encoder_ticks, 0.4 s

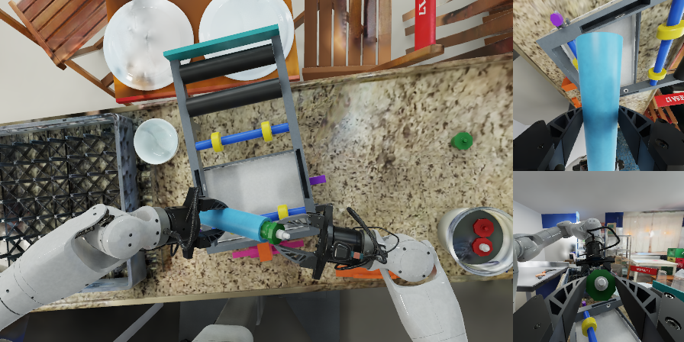R joints -92 11 73 -110 98 -24 63, 348 -162 314, 16 98 10, 99 -16 2, 44. L joints 140 51 -149 -108 101 -28 43, 367 -28 240, 0 -59 -81, 99 -10 8, 52. Camera 476 -204 1101, 0 12 -99, 1 -99 -12
1002,2170,2882,793,3161,1769,2764,44,3644,2623,349,822,3196,1730,2532,52

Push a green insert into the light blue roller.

941,2062,2988,779,3064,1847,2717,0,3645,2621,346,821,3196,1736,2533,11
